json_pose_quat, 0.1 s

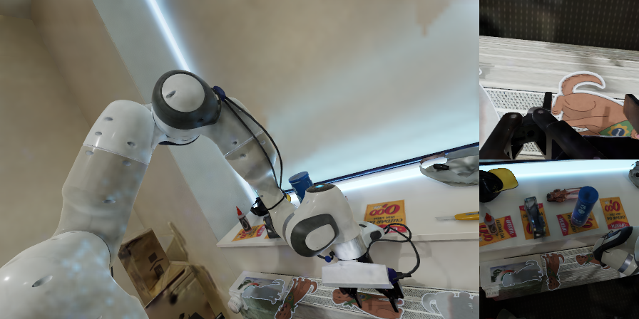R 464 -184 -115, 0 0 -100, -22 98 0, 74. Camera 44 -459 400, 64 77 -4, 67 -59 -45
{"arm": {"position": [0.464, -0.184, -0.115], "rotation": [0.001, 0.110, -0.994, -0.002], "gripper": 0.074}}

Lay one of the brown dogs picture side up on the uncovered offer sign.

{"arm": {"position": [0.462, -0.184, -0.116], "rotation": [0.002, 0.105, -0.994, -0.001]}}
